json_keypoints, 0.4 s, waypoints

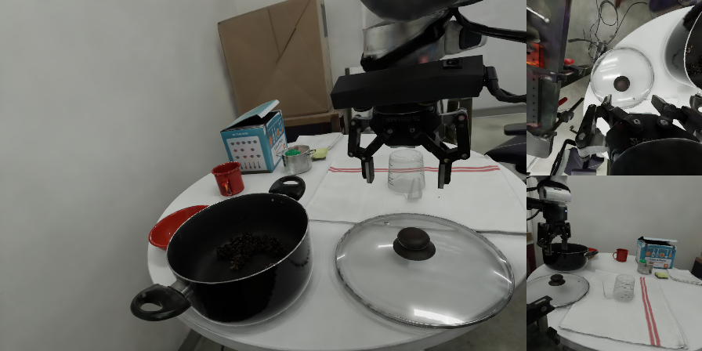R 381 110 149, 1 0 -100, 94 35 1, 88. Camera 188 457 362, 79 -48 -39, -58 -78 -22
{"arm": {"points": [379.4, 109.7, 269.0, 329.9, 90.6, 148.5, 431.4, 128.7, 149.6]}}

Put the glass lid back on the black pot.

{"arm": {"points": [371.1, 104.6, 270.4, 319.9, 86.6, 150.4, 421.9, 123.1, 150.3]}}
